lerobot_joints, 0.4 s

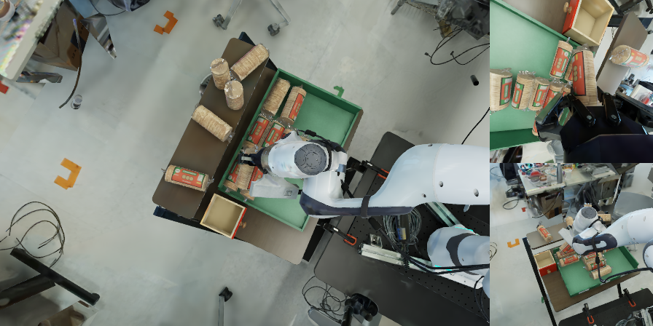R joints -16 29 24 -110 -24 159 87, 708 111 196, 36 10 -93, 82 45 36, 55. Camera 655 237 1225, 6 -11 -99, -85 -52 0
{"j1.pos": -15.8, "j2.pos": 29.3, "j3.pos": 24.4, "j4.pos": -110.2, "j5.pos": -24.3, "j6.pos": 158.6, "j7.pos": 87.0, "grip.pos": 62}

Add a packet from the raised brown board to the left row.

{"j1.pos": -38.6, "j2.pos": 35.2, "j3.pos": 42.6, "j4.pos": -118.9, "j5.pos": 3.2, "j6.pos": 152.0, "j7.pos": 74.7, "grip.pos": 17}
